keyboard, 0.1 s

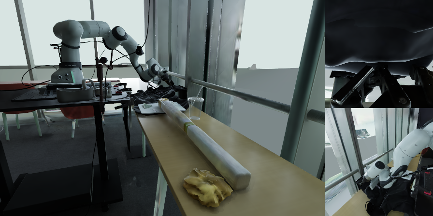R 108 277 1679, 65 72 24, -35 0 94, 37. Camera 372, 0 28 96, 100 0 0

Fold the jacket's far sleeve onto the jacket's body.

> a2 r8 x37
